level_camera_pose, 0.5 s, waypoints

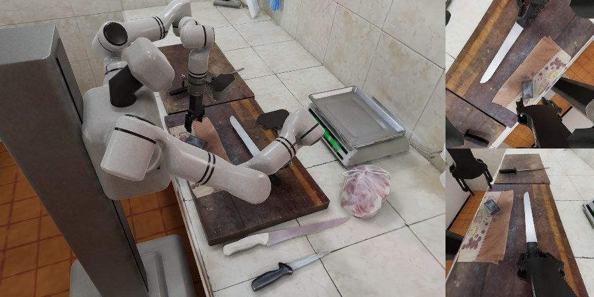R 139 785 753, -20 86 46, 92 0 38, 33. L -101 719 882, -11 99 7, -51 0 -86, 62. Camera 867, 0 69 72, 100 0 0
R535696438480586546592500538033 L475680471489599507449500414062

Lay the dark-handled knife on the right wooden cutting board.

R538703439483586547594500533019 L474683472489599507449500414062
